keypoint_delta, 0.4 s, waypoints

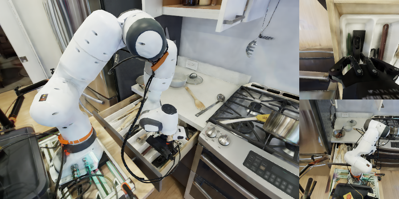R 81 752 504, 2 100 2, -69 0 72, 27. Camera 632, -1 58 81, 100 2 0

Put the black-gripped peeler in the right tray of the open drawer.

R498498500509500492492500509
